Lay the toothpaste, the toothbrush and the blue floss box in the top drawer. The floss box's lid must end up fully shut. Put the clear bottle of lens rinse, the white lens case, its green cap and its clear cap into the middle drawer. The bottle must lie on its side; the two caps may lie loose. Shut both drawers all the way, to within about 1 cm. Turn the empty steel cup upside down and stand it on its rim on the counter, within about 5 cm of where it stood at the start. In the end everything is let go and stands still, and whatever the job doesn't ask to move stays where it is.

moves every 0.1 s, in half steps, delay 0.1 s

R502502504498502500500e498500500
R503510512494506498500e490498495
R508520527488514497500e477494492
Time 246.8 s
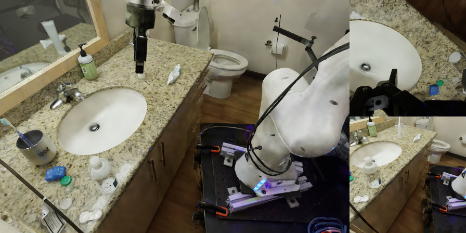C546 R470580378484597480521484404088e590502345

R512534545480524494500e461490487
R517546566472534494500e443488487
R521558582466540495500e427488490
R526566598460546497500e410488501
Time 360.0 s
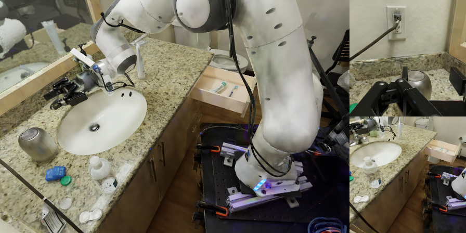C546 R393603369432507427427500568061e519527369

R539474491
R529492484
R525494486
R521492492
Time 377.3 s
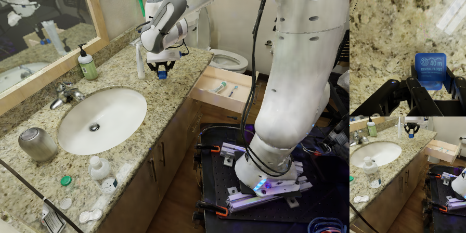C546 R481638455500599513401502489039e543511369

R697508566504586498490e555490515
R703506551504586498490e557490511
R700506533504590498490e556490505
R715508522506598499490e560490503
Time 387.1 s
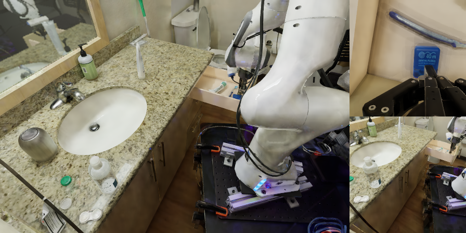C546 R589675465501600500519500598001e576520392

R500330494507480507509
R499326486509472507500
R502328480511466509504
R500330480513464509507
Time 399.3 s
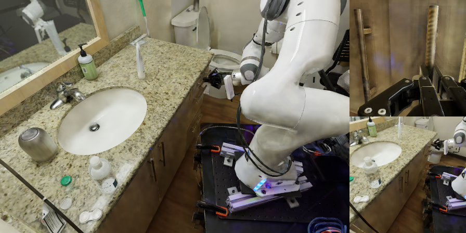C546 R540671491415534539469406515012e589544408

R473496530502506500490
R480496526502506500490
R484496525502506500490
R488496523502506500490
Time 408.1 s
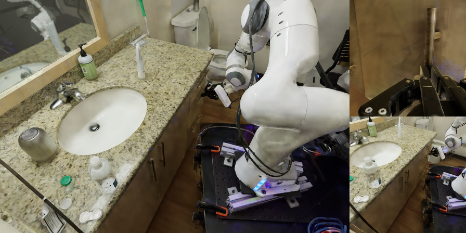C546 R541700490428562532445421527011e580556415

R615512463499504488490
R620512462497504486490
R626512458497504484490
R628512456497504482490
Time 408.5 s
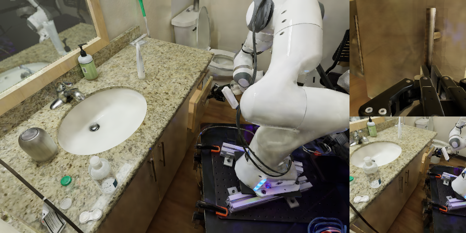C546 R550700486430563532443423528010e583554414

R624514458497504482490
R618514458496502482495
R598508454497500486500
R500500500500500500500
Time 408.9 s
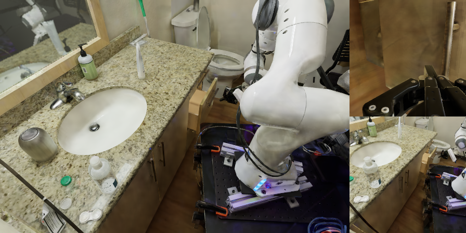C546 R570702479436571531437429533000e587551412

R500500500500500500500
R485500507
R494502503
R500502504
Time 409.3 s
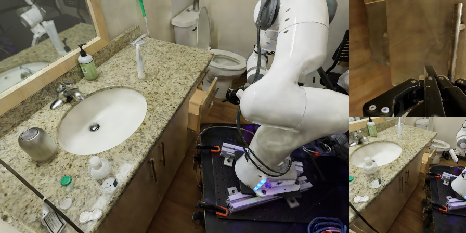C546 R572702477437571530437430533000e588551412

R500502504
R489490509499500494540
R479480514495500486540
R462466521492498477537
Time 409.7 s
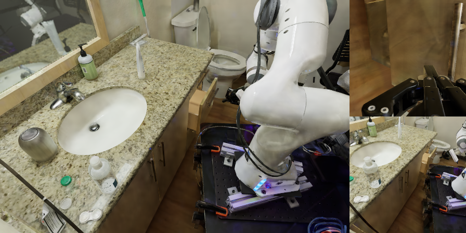C546 R573702478438572530436431533007e587550411

R444452525489498469527
R434466525488498471506
R436484521490498477500
R455500510493500485490
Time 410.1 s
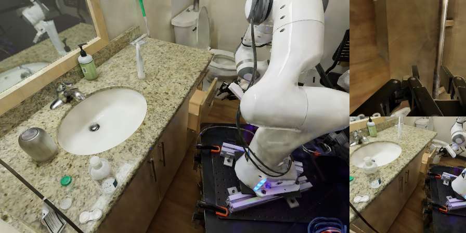C546 R566697483447581527427441535031e578546411

R478520502495500492500
R494528503
R500530504
R498534506
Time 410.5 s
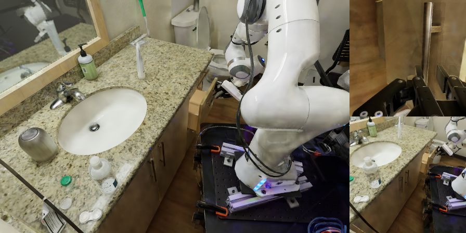C546 R560697483451584525424445536026e572544411

R495536512
R493534515
R490534519
R488534519
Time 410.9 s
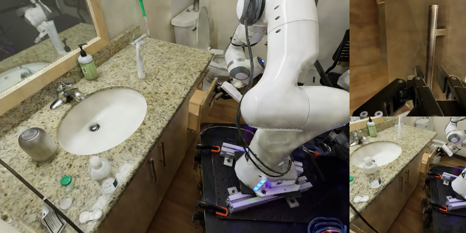C546 R560699482451584524424446536026e572546411

R488534519
R488534519
R490530519
R490526519
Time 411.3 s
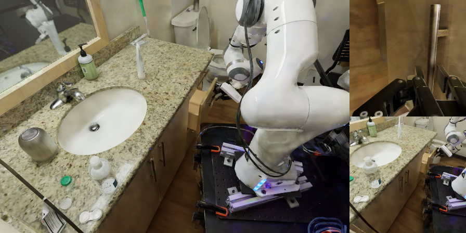C546 R559701483451584523424446536026e572547412

R493522517
R493520517
R495520516
R495520516
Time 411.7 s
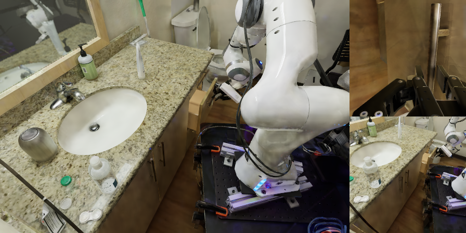C546 R559701483451584523424446536026e572548412

R495518514
R495514510
R498508506
R500502504
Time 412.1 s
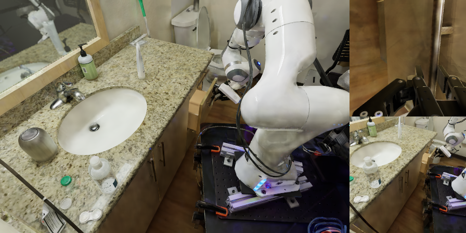C546 R558704485451584523424446536026e572551413

hold
R502494500
R500494498
R500496498
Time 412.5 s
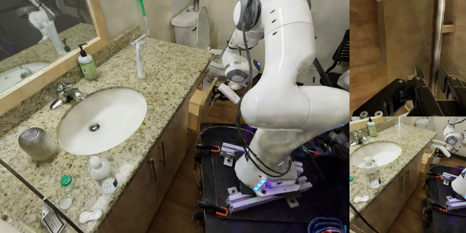C546 R558704485452584524424446537026e572551414

R500496498
R500496496
R500496496
R500496496
R500496496
R500496496
R500496496
R500496496
R500496496
R500496496
R500496496
R500496496500500500473
R500496498500500500473
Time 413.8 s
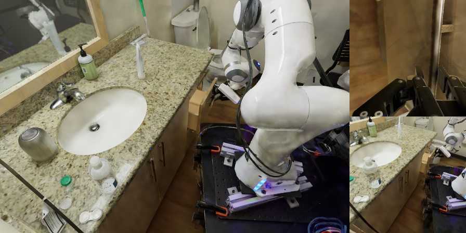C546 R558704485452584524425446537025e572551413

R500498498500500500476
R504502496500500500486
R506504497500500500487
R506504497500500500487
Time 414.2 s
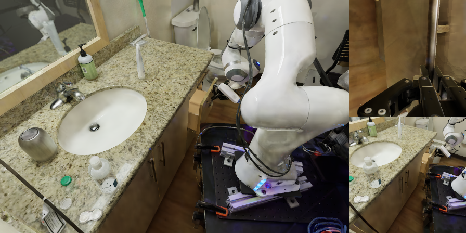C546 R557703486451584525425446537013e572551413

R506504497500500500487
R506504497
R506504497
R506504497
R506504497
R519504490
R529504484
R542504477
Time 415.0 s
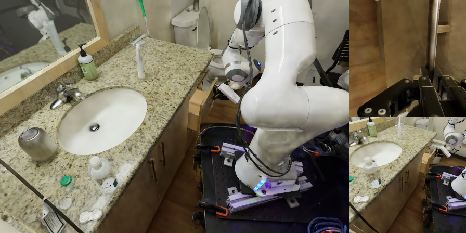C546 R558703485451584525425446537013e572550413

R552504474
R565504467498498500490
R573504462
R580504460
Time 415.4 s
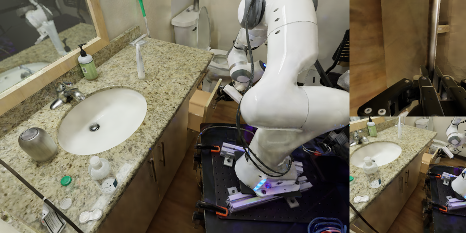C546 R565703482452584525425446537013e575549413

R584504459496498498490
R584504459
R584504459
R584504459496498496490
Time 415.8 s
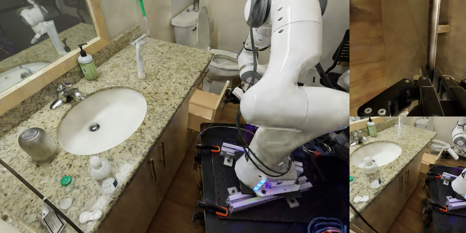C546 R577703476452584525425446537013e580548411

R584504459496498496490
R584502459494498496490
R584502459494498496490
R584502459494496496490
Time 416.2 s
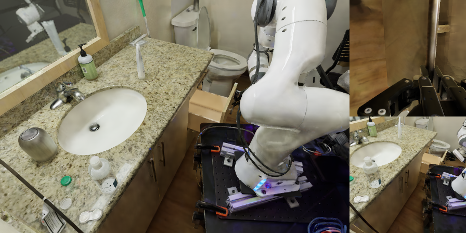C546 R589703470453585525424447537013e585547410

R580502460494496498490
R559502471496496498490
R550502474
R542502479
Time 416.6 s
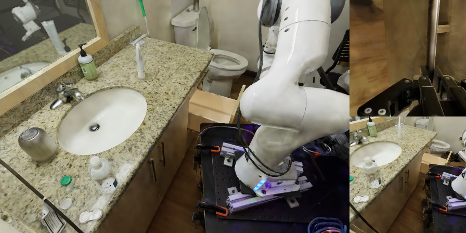C546 R601704465454585525424448538013e589546409

R536502483496496498490
R525502488496496500490
R523502488496496500490
R521502490496496500490
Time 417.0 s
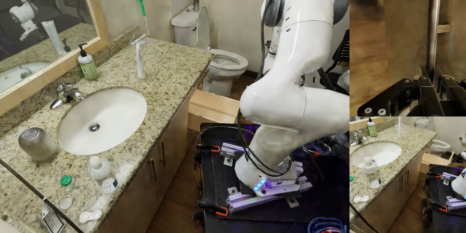C546 R606704462455586525423448538013e592546408

R521502490496496500490
R521502490496496500490
R521502490496496500490
R521502490496494500490
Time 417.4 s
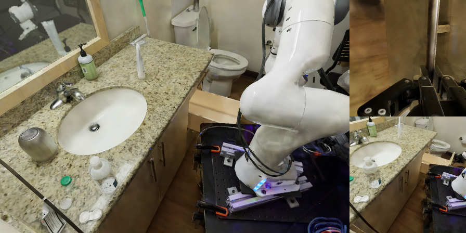C546 R608704461455586525423449538013e593546408

R521502490496494500490
R515502491496494500490
R510502495496494502490
R504502496496494502490
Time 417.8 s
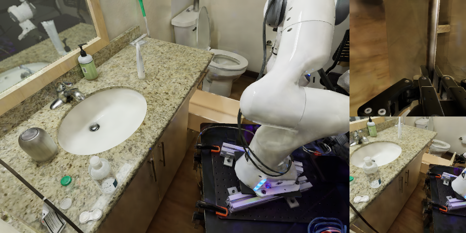C546 R611704460456586525423449538013e593546408

R504502498496494502490
R504502498496494502490
R504502498496494502490
R504502498496494502490
R504502498496494502490
R500502498496494502514
R498502500496494502513
R498502500496494502513
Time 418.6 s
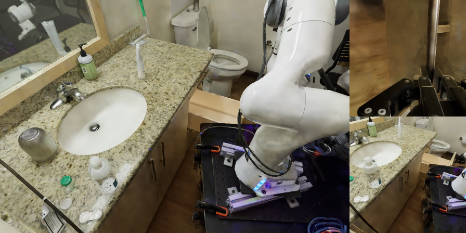C546 R611704460456586524423449538016e594546408

R496500506496496502506
R499484508
R505470508
R514442505
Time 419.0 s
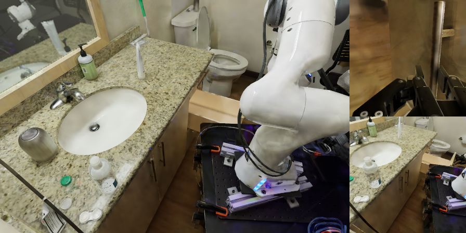C546 R612704458456587523422450538026e594545408

R520418502
R516384503
R506358504496502506500
R491340509491508511523
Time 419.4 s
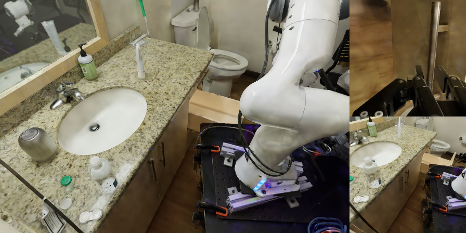C546 R616695457456587523422450537026e594539404

R481332510487514517523
R473330510482518519540
R469334507480520520532
R451346510478516522537
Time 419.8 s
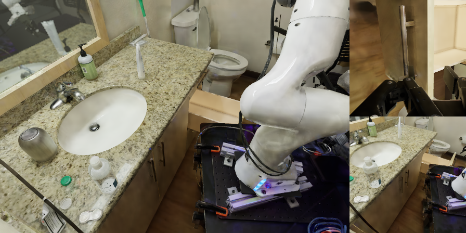C546 R617673458451584524428446544051e592526395

R435360513476514522528
R416394517476508518524
R408424519479502514515
R410450519481498508506
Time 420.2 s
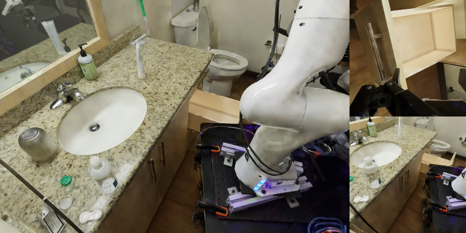C546 R609654459442579521438441552085e588517386

R435470515484498505500
R445480513486498503500
R453484512488498503500
R457484514488496503500
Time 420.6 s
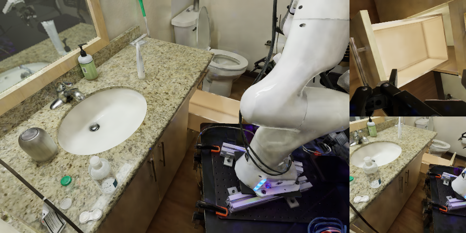C546 R600651460439577518440441554088e585515384

R459484515490496501500
R462484517490496501500
R464482517490498499500
R468482517490498499500
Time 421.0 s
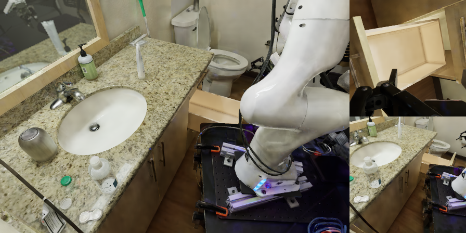C546 R595650461437576516441440554088e584515384

R468482517492498499500
R469482515492498499500
R473484516492498499500
R479484514492498499500
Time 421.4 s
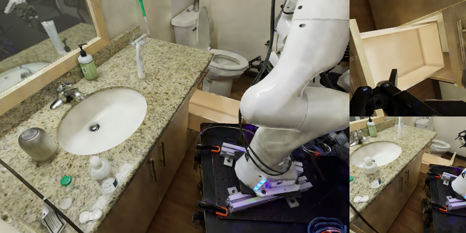C546 R592650461437576515441440554088e584515384

R483486513492500499500
R487486513492500499500
R487486513492500497500
R487486513492500497500
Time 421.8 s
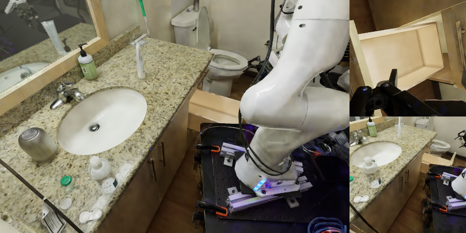C546 R591650461436576514441440554088e583515384

R491486513492500497500
R495490514
R501496510
R504500504
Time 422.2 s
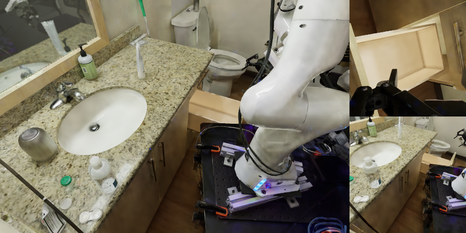C546 R589648463437577512440442556088e583514384

R504504500
R504506500
R502506500
R502506500
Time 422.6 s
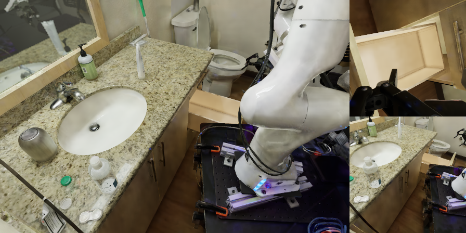C546 R589648463437577511440443556088e582514384

R502506500
R504506500
R504504500
R504504500
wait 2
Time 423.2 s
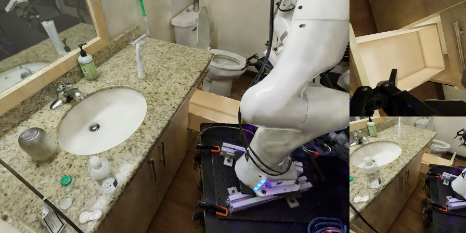C546 R590648463437577511440443557088e583515384

hold
hold
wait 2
R484498501500498502500e496500500
R443494505498494506500e484498501
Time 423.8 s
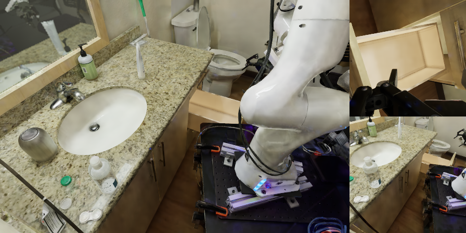C546 R590648463437577511440443557088e583515384

R381488506491490509500e466496501
R305480504483484513500e442494501
R232472492475478516500e420492497
R284476492479486512500e434492495
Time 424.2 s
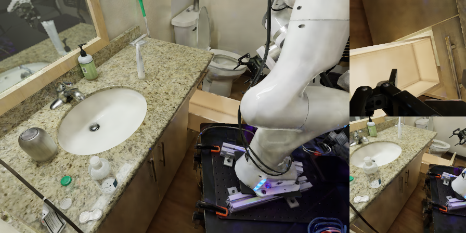C546 R574647462432573502440443555088e579515385

R254466466475482512500e425488486
R221454427467480513500e418486473
R287458434473486512500e438486473
R246452395467480509500e425482462
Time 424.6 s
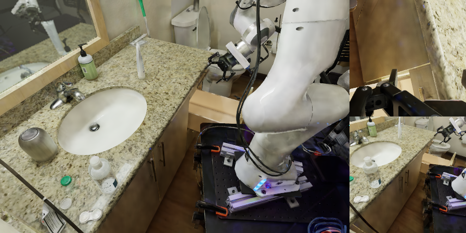C546 R535643457428567482436447555088e567515385

R218442340457474507500e418480449
R284450366465482505500e438482455
R266446314460474499500e431480440
R351460365474486498500e458480450
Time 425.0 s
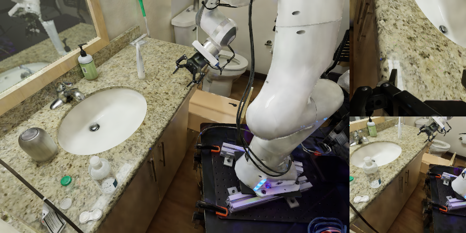C546 R501638441430560461430453554088e556514382

R329448307464478495500e453478438
R318438248457470488500e448476423
R361446290465478489500e463478435
R362444250465472483500e460478422
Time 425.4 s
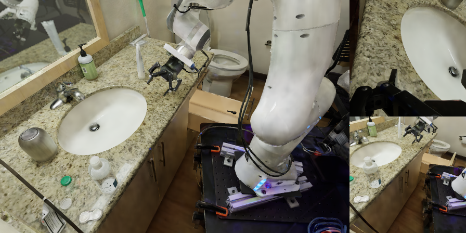C546 R470631410441551437419466548088e546513375

R386440226462470479500e465478417
R427450291469480483500e481480434
R440450276472476480500e484480430
R460448276474476476500e490480431
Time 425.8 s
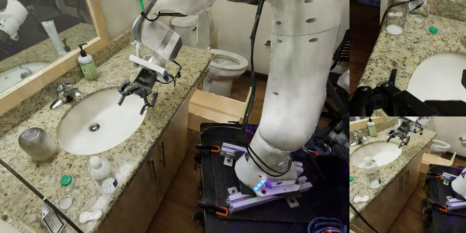C546 R452625374459543419409482536088e538512366

R475446273474476476500e494480431
R487452298480480476500e499480436
R498464353485488483500e508482452
R505474418491498489500e514484471
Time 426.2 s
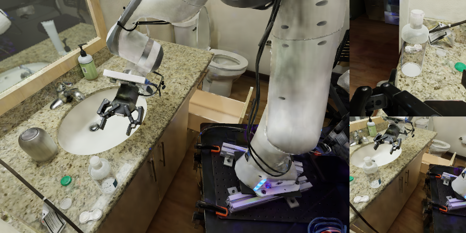C546 R447619343478537410403495522088e534511358

R509480467495504494500
R509484491496508496500
R506484495496508496500
R507484493496508498500
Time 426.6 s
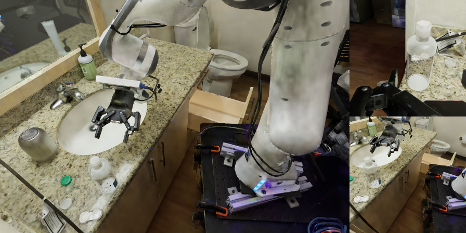C546 R447618336482536408402499519088e533511356

R507486493496508498500
R505486492498508498500
R504490494
R502494498
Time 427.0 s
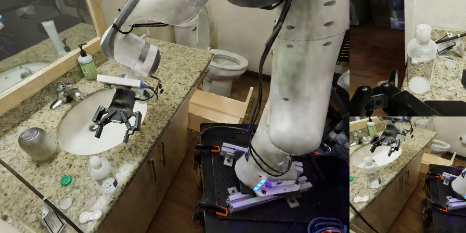C546 R448617336480534408402500521088e535510355

hold
R496506502
R496508502
R496508500
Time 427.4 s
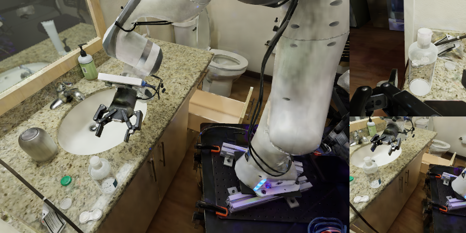C546 R449615336479534408403500523088e537509355

R496506500
R496506498
R496504498
R496504498
